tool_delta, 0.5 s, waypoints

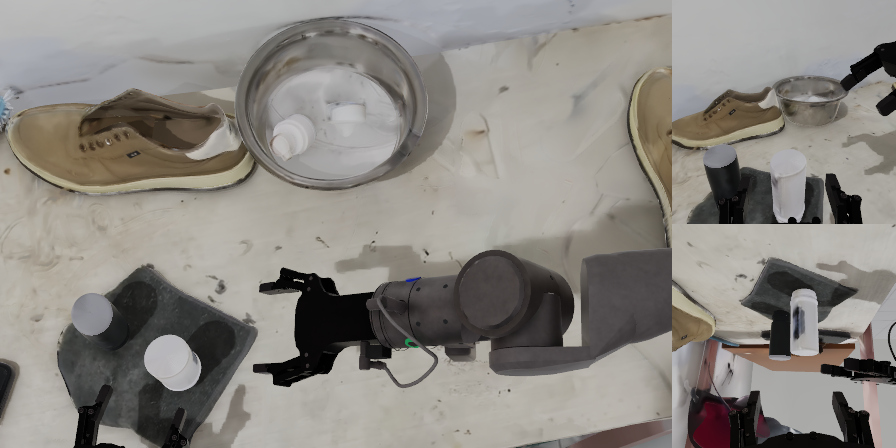R -63 868 200, -80 60 7, -5 4 -100, 69. L -192 920 131, 29 7 95, 96 0 -29, 70. Camera 1053, 0 94 33, 100 0 0

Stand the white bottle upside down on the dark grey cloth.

done
